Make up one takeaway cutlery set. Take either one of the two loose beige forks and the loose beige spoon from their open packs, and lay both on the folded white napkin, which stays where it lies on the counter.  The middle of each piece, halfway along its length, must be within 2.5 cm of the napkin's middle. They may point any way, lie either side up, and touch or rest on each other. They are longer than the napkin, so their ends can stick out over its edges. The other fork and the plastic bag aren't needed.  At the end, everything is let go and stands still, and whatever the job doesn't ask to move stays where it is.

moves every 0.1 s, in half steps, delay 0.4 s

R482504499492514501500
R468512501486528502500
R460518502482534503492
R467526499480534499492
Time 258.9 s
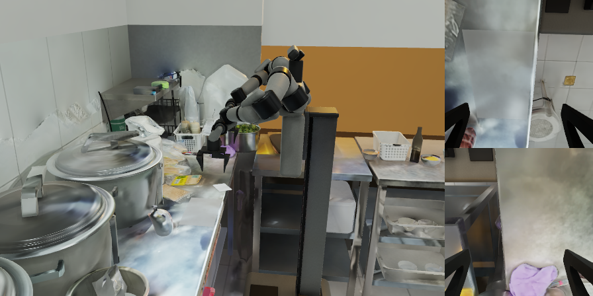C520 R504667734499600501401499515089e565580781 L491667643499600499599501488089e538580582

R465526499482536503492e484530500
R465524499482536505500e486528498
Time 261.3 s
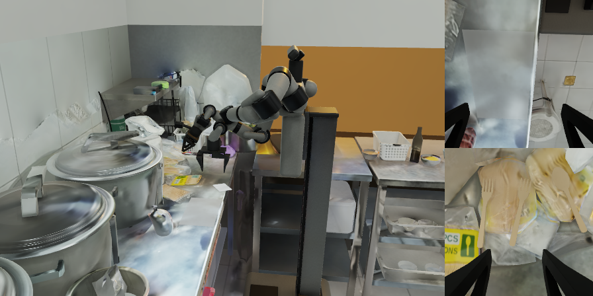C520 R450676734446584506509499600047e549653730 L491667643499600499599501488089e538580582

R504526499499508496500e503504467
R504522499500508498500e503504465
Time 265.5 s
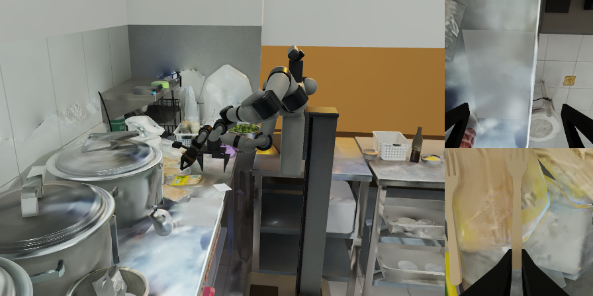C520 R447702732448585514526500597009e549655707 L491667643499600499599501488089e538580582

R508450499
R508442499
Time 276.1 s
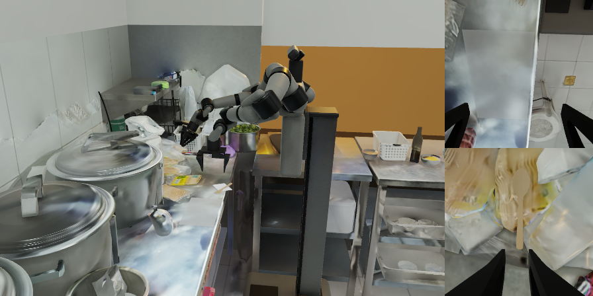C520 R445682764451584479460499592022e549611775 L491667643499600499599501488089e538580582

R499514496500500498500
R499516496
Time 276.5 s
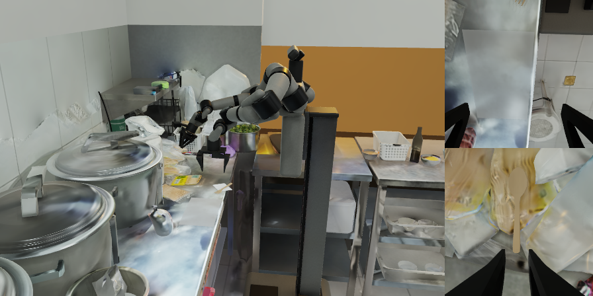C520 R444684765450584479460499592022e548612773 L491667643499600499599501488089e538580582

R504508497
R502504498
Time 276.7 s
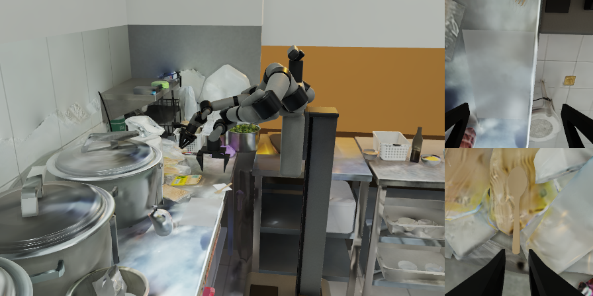C520 R443685764450584480461499592022e548613773 L491667643499600499599501488089e538580582

R502504498
R502504498
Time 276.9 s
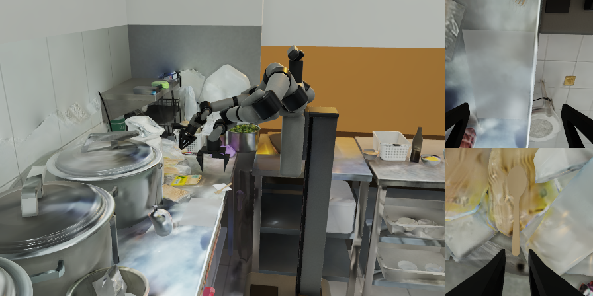C520 R443686765450585480461499592022e547613772 L491667643499600499599501488089e538580582

R502504498
hold
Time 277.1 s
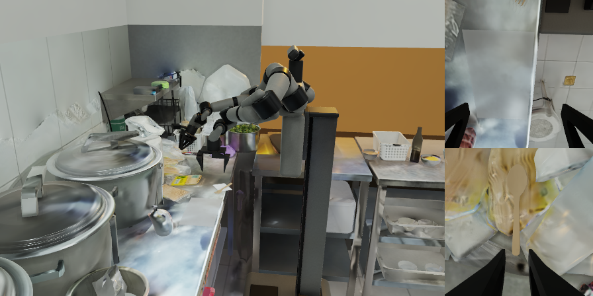C520 R443686764451585480461499592022e547614772 L491667643499600499599501488089e538580582

hold
hold
hold
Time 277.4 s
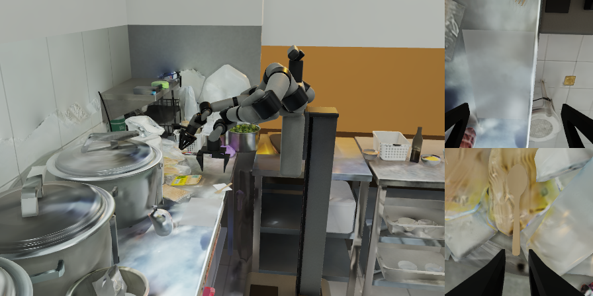C520 R443687764451585480460499592022e547614772 L491667643499600499599501488089e538580582

hold
R491512495504502501500
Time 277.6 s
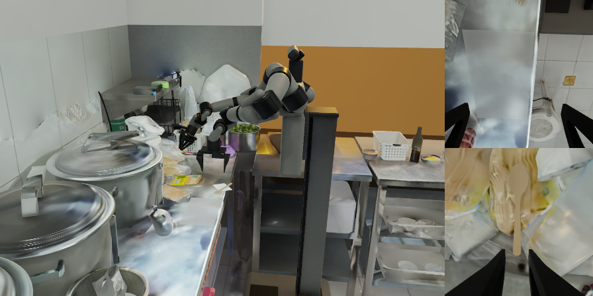C520 R443687764451585479460499592022e547614772 L491667643499600499599501488089e538580582

R480524491509504505500
R469538484513504506500
R467548480515504506500
R475544483509502505500
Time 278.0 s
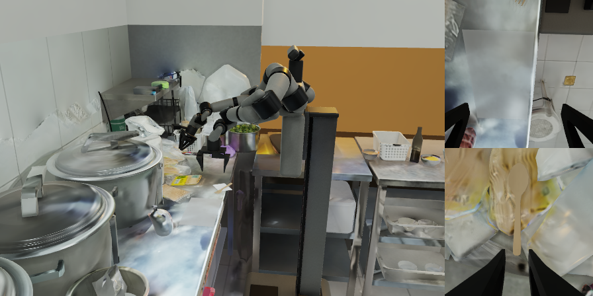C520 R443687764451585480460499592022e547614772 L491667643499600499599501488089e538580582

R486536484
R495528495
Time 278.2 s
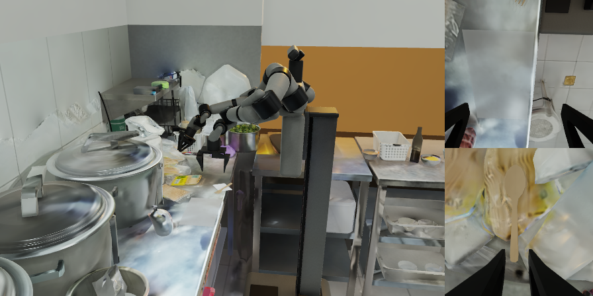C520 R441690764449584484462495592022e545616770 L491667643499600499599501488089e538580582

R498522502
R500514500
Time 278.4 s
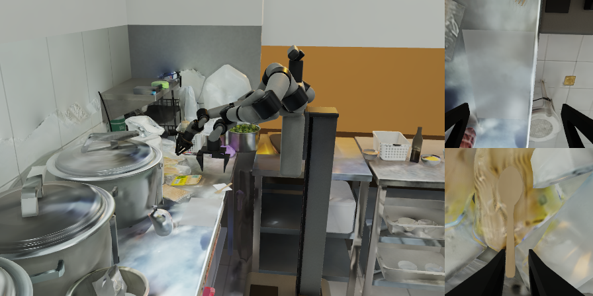C520 R437695762447584488463490592022e542619766 L491667643499600499599501488089e538580582

R499508496
R499502496500500500495
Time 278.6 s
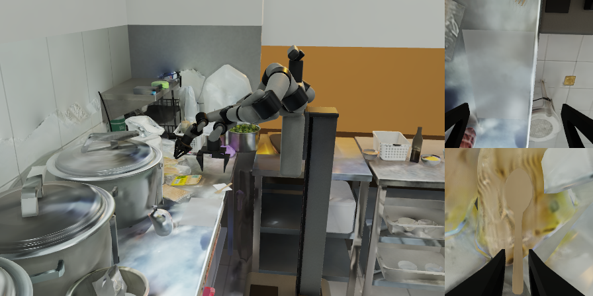C520 R436698761446584489463489592022e541621763 L491667643499600499599501488089e538580582

R500500500500500500495
R500500500500502500495
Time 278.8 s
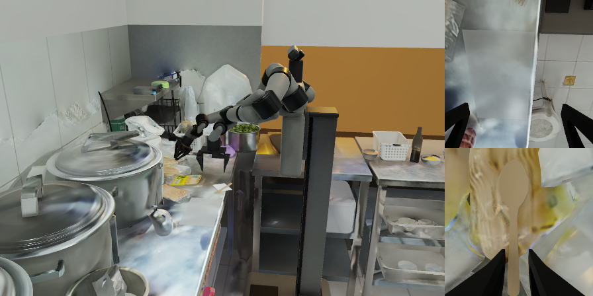C520 R436700762446584489464488592022e540622763 L491667643499600499599501488089e538580582

R500500500502502500495
R500500500502500500495
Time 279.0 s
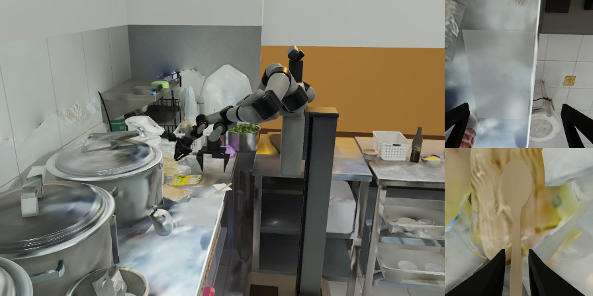C520 R436701761446584489463489592021e540622762 L491667643499600499599501488089e538580582

R500500502500500500495
R500498502500500500495
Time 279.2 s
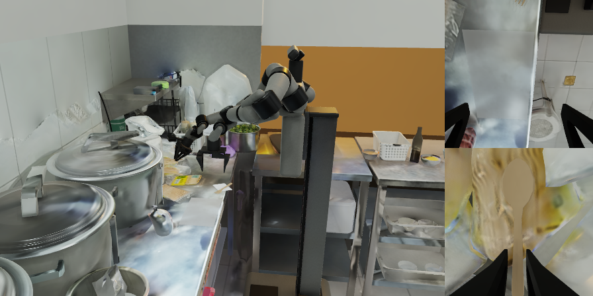C520 R436701761446584489463489592017e540622762 L491667643499600499599501488089e538580582

R500500500500500500495
R500500500500500500495
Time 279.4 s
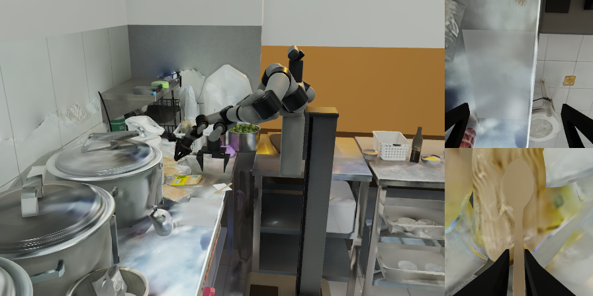C520 R436701761446584489463489592013e540622762 L491667643499600499599501488089e538580582

R500500500500500500495
R500498500500500500495
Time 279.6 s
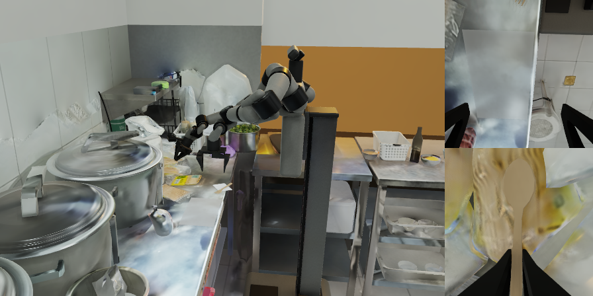C520 R436701761446584489463489592010e540623762 L491667643499600499599501488089e538580582

R502484500500500500508
R506470501
